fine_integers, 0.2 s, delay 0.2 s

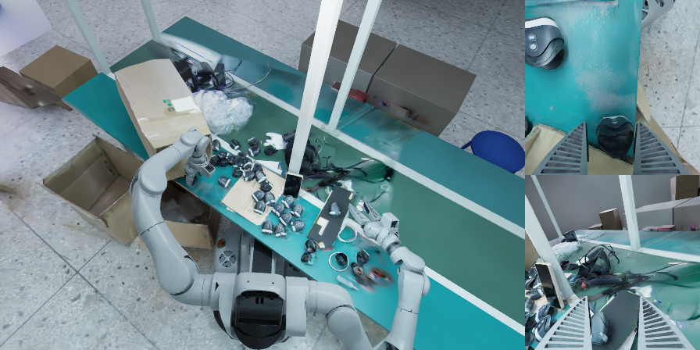R 435 -402 157, 86 35 -38, 27 -93 -24, 67. L 583 355 50, 2 21 -98, -84 53 9, 67. Camera -160 -4 1347, 52 2 -85, 6 -100 2
43477,-40235,15691,-23445,-1494,-14958,6723,58342,35496,5038,-14449,26390,2626,6675

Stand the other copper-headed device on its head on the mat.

43467,-40259,15692,-23437,-1487,-14962,6912,58286,33027,10113,-15670,25828,2004,6779
